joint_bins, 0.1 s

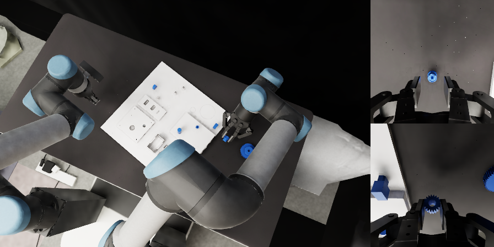R joints -199 -49 79 -77 -92 -3, 539 -302 50, -65 18 -74, -26 -96 0, 19. L joints -195 -78 126 -138 -90 2, 471 259 53, 0 0 -100, -30 -96 0, 30. Camera 269 -231 1130, 22 9 -97, 39 -92 0

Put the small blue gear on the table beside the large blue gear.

128 130 126 130 128 128 1 128 128 128 128 128 128 90
